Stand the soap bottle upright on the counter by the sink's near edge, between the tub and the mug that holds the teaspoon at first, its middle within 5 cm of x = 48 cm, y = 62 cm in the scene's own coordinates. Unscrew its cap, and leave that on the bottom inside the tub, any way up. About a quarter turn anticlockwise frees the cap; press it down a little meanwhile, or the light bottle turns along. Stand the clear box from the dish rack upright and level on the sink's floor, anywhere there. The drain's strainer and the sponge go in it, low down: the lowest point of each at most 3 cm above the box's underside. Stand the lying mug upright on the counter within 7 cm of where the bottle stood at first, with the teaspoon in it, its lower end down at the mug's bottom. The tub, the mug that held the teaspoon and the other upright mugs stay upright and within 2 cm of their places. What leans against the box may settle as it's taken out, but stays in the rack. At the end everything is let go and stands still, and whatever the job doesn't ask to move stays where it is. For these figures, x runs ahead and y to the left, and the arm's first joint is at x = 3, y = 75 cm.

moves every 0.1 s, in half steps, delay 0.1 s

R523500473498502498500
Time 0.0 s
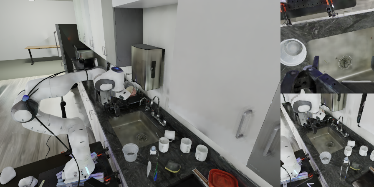C524 R457645489489597521472476593084e356593427

R547500445496502498500
R574500414494502499500
R587500405492502497500
R592500398490504497500
R588500398490504497500
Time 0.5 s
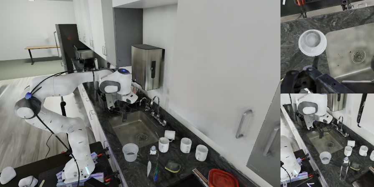C524 R475645468493598516475483595084e364587431

R590500398490502497500
R590498398492502497500
R588498396492504497500
R590498396492504497500
R588500400490502497500
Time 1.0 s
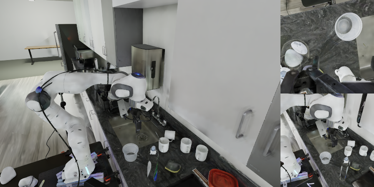C524 R496645443496600509477491597084e379581435

R588500400490502497500
R577500414492502497500
R566498423494502497500
R551498444
R540500456498502498500
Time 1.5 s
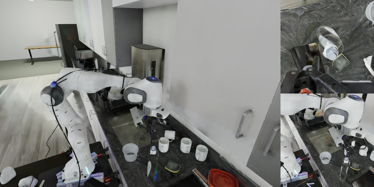C524 R516645419500600501479499598084e397577440

R520500480
R506500495
hold
hold
hold
R497522506500500502485
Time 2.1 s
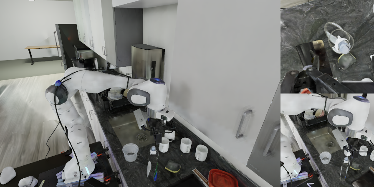C524 R519645416500600500480500598084e402576441

R495544513500500500485
R499560510500500500475
R499560506500500498485
R500548500498500498482
R502542498498500498489
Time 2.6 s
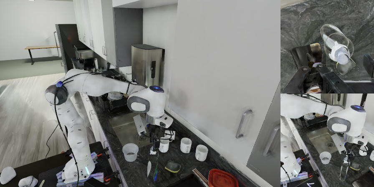C524 R518658418500600501480499598056e401576441

R502520498498502500460
R502506496500502500460
R504500496500500500460
R502502498500500500460
R502502498500500500469
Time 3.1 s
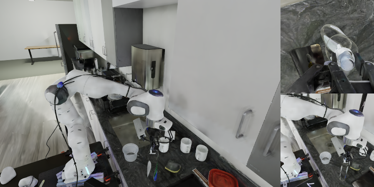C524 R518661418500600500480500598030e402576441

R502502500500500500470
R502476500500500500470
R502452500
R497448524
R493464551
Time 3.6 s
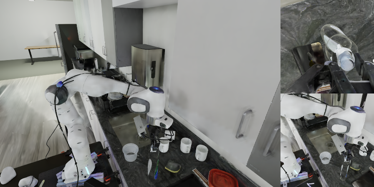C524 R518654419500600500480500598030e401576441

R491488585
R490496600
R487500610
R489498610
R491498606
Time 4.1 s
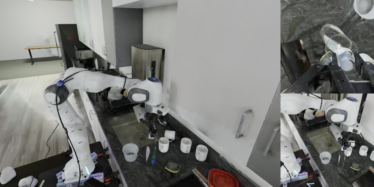C524 R517652443500600500480500598030e397576442

R491498604
R493498583
R493498569
R496508543
R499522530
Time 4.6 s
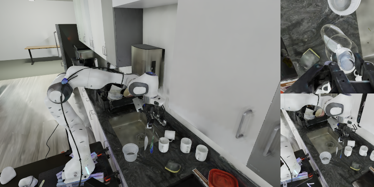C524 R515653467500600500480500598030e397576444

R501534512
R500538504
R500530500
R502522498
R502508500
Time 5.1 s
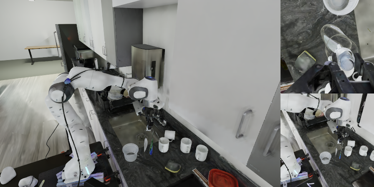C524 R515661468500600500480500598030e398576444

R500504500
R500504500
R500504500
R500504500
R500504500
R500504498
R500504498
R500504498
R500504498
R500504498
R498504500
R498504500
R498508498498496500490
R498512498498492500490
R498512500500478500490
R498512498500468502490
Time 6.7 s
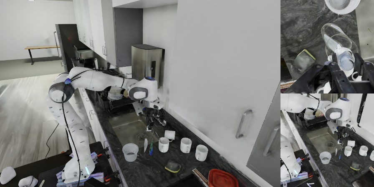C524 R515661468501600500475500597030e398576444

R498512498500452502490
R498510498498438502490
R498510498498428502490
R498512498500422502490
R498512498500422502490
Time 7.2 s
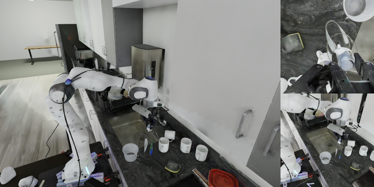C524 R515661468501600500428500569030e399576443

R496512498500422502490
R496512498498430500490
R496512498500438500490
R496512498500446502490
R496512498500454502490
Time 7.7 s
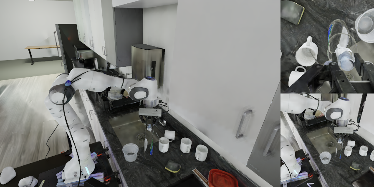C524 R515661468501600500400501505030e399576441

R496512498498464502490
R494512499498472502490
R494504497500478502490
R494496497500480502490
R494470499500484502490
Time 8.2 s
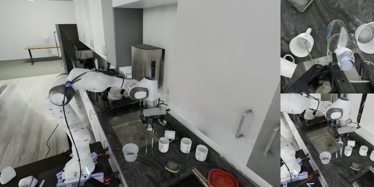C524 R515661468501600500402501481030e400577440

R496442498500490502490
R498434496
R496448496
R504472498
R500488496
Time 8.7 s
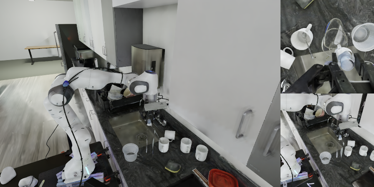C524 R514651468500600501403500475030e399577439

R500496498
R502494498
R502494498
R502494498
R500494498
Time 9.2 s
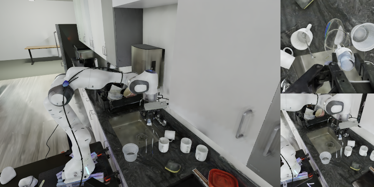C524 R514650468500600501403500475030e399577439

R500496498
hold
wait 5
R477498496500514500490
R455498493500530500490
R417496491500548500490
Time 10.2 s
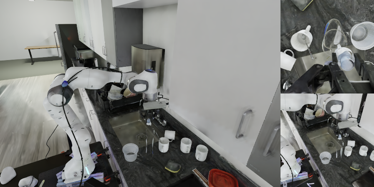C524 R512649467500600500401500483030e396577438

R395498493500560500490
R391508495498566498490
R399518492498570498490
R423548496498568500490
R442566500500564500490
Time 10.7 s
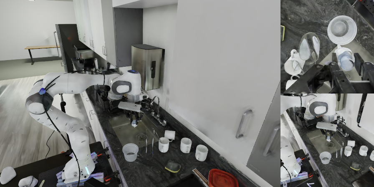C524 R486652464500600500412500547030e374583431

R472604505502562500490
R488624505500564498490
R501638506500564500490
R503636508500562500490
R505622508502556500490
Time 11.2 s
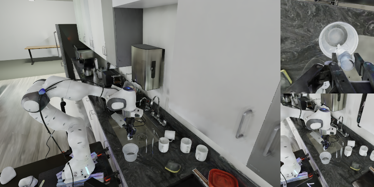C524 R482679464499600500450500586030e370583436

R503610506500552498490
R502592504500534498490
R502584504500516500490
R500578504500506500490
R500576504
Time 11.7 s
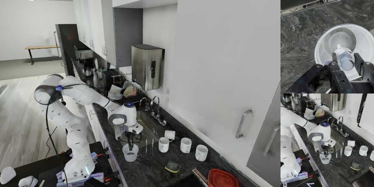C524 R483705464500600500480500598030e383578444

R500562502
R500548502
R500524502502500500514
R498510502502500500509
R498502502500500500509
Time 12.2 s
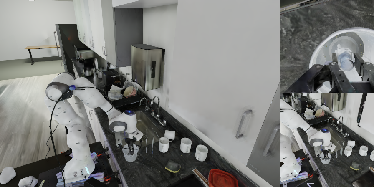C524 R483716464500600500480500598033e395576447

R496500504
R496502504
hold
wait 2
R500472500
R500444500
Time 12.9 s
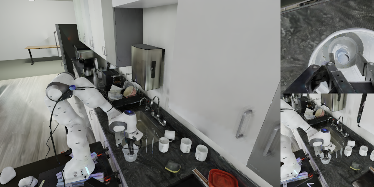C524 R483716465500600500480500598038e393576446

R500408504
R501398510
R515414545498512496509
R528434578495526490509
R541454604491530489516
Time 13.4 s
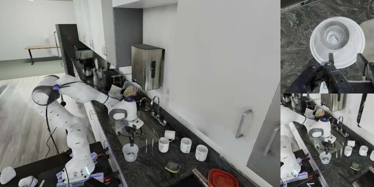C524 R485694471503600499487502599044e379579444

R551456605489532489509
R571468603494530483518
R585482598498526476511
R599502580499524474520
R606512575501524474511
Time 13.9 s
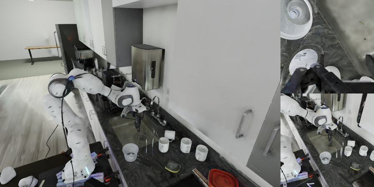C524 R502686497519598492515506599068e391577453

R617522564502518480515
R618526554503514488506
R627530537506506501505
R628532531507500509500
R623536521507498513500
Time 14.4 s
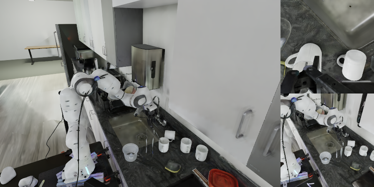C524 R532692512528596492527500596084e420579462

R619534522505498512500
R601528520505498512500
R588526515505498510500
R562516512505498508500
R547514509
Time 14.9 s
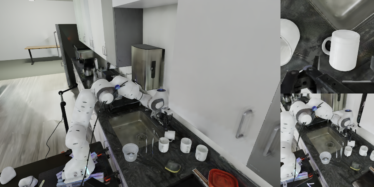C524 R558700516519598498526497596084e446591466

R523506504
R508504501
hold
hold
hold
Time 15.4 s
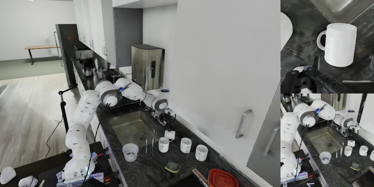C524 R562701517518598499526497597084e451596467

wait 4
R504520500500502502500
R506540499500504502500
R512554503
R517552504
R514548501
R514548501
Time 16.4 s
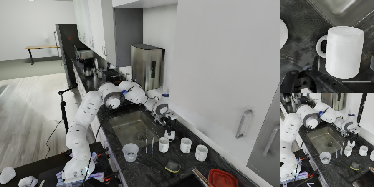C524 R563711517517599498527497596084e455599468

R512542501
R510532501
R506516501500502498460
R506506501500502498460
R504502502500500498460
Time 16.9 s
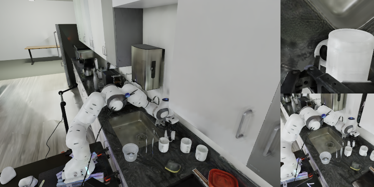C524 R565719517517599498528497596076e458603470

R504502500500500500460
R504502500500500500460
R504502500500500500460
R502502500500500500460
R496474500
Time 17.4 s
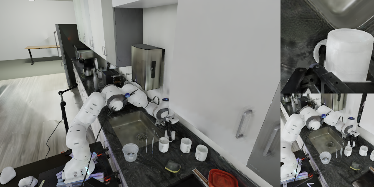C524 R565719517517598498528497596069e458603470

R490446501
R477402488494500499490
R463382474485500495490
R452386449471502491490
R449398433461504488490
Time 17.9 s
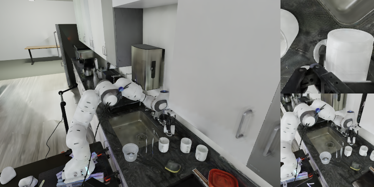C524 R561700513520598490528504596069e448594468

R452408421454504485490
R455406416454502485490
R458416404467498487490
R461426397477492488490
R468444383493482493490
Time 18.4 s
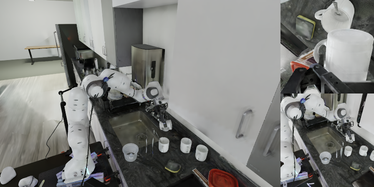C524 R550676491531585457530534589069e429582465

R472456382506474495490
R477466378514472499490
R477472376512472497490
R474492384512470497490
R470506382514470497490
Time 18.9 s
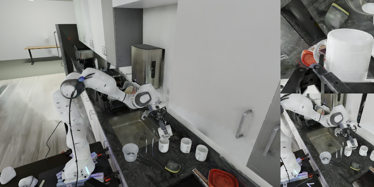C524 R544666459543585469510530595069e407576452

R461536391519478508490
R455554400520486516490
R456578428520490522490
R457590438520494522490
R456604448520494522490
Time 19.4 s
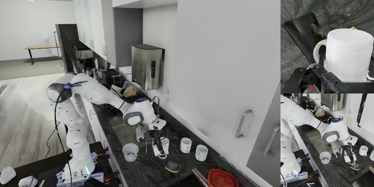C524 R531683430533594490493513599069e403576445

R459602450520494520490
R463596458518496516490
R468588461516496516490
R484578478511498509490
R495570488506498503490
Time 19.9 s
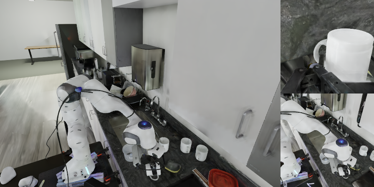C524 R521708418517599504489497599069e417578446

R502556502
R500546504
R502528502
R502522502
R502510500500502500515
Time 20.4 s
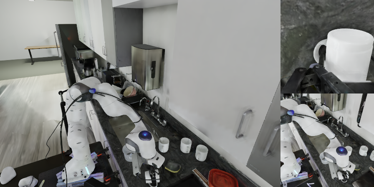C524 R521719418517598505488497599069e428581450

R502504502500502500515
R498504502500500500515
R498502502500500500510
hold
hold
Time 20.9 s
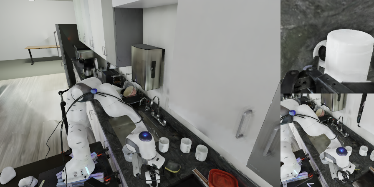C524 R521720418517598505488497599084e430582451

hold
R498498500499500510500
R498496500496500523500
R498494496490502539500
R499494494487502548500
R499494494487500546500
R501492494488500539500
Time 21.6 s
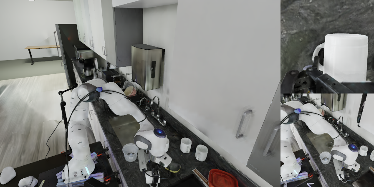C524 R520719419489599499490500599084e437585454

R495496492490502537500
R495496494490502537500
R500498496490502541500
R500498496489500545500
R502498496490500541500
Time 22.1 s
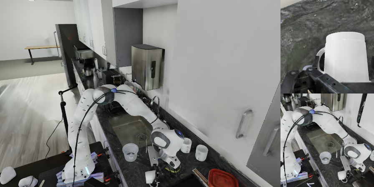C524 R518719418455589491489505599084e452596461

R504498496490502535500
R500494496493502525500
R502494496496500519500
R500496498499500508460
R500498498498500502460
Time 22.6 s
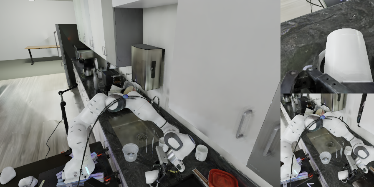C524 R518719418435574486488509599083e464609463

R500498498500500500460
R500500498500500500460
R500500498500500500460
R500500500500500500460
R500500500500500500460
